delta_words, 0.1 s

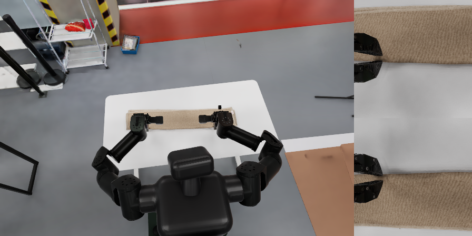R 231 1313 645, -1 97 24, -2 -24 97, 9. L -236 1311 635, -1 97 24, 1 24 -97, 9. Camera 1348, -2 88 47, 100 2 0

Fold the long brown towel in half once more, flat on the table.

R left 1 up 35 away 18 tipaway 1 close 9 L left 1 up 35 away 16 tipaway 3 close 9
